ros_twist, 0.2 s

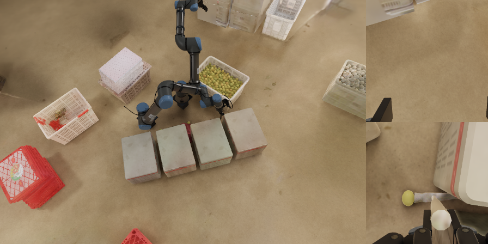R 424 405 238, 9 18 -98, 99 -16 6, 17. L -530 865 610, -9 49 -87, 99 15 -1, 87. Camera 1175 -363 2165, -41 19 -89, 54 84 -7

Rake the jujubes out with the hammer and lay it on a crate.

right_twist: {linear: {x: -0.055, y: 0.018, z: -0.001}, angular: {x: -0.05, y: 0.04, z: 0.00}}
right_gripper: {position: 0.000}
left_twist: {linear: {x: 0.000, y: 0.000, z: 0.000}, angular: {x: 0.00, y: 0.00, z: 0.00}}
left_gripper: {position: 0.087}
